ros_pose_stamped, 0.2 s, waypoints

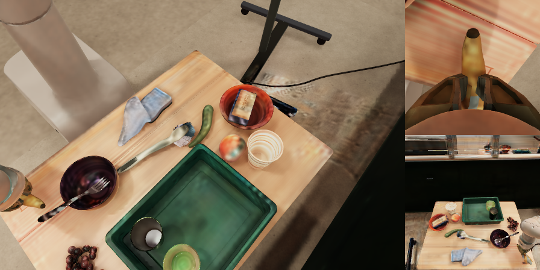R 384 -341 56, -19 -7 -98, 35 -94 0, 34. Camera 833 -151 719, -31 34 -89, 74 67 0
pose: {position: {x: 0.3841, y: -0.3412, z: 0.0561}, orientation: {x: 0.978, y: 0.178, z: -0.102, w: 0.017}}
gripper: {position: 0.0338}

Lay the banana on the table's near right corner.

pose: {position: {x: 0.3862, y: -0.3402, z: 0.0334}, orientation: {x: 0.978, y: 0.176, z: -0.108, w: 0.020}}
gripper: {position: 0.0000}
